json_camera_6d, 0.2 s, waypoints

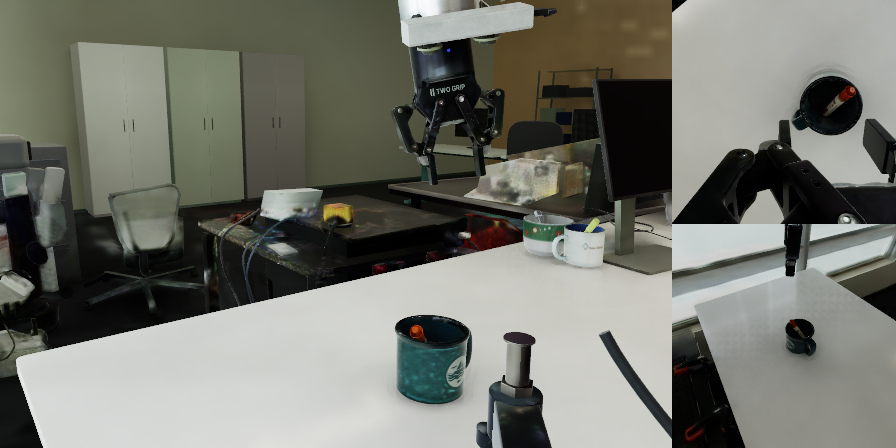R 153 -64 700, 17 97 16, -98 18 -2, 56. Camera 408, 0 -98 -21
{"arm": {"position": [0.153, -0.064, 0.700], "rotation": [0.052, 0.152, -0.987, -0.984, 0.175, -0.024], "gripper": 0.056}}

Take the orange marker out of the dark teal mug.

{"arm": {"position": [0.146, -0.031, 0.719], "rotation": [-0.110, 0.166, -0.980, -0.988, 0.088, 0.126], "gripper": 0.052}}
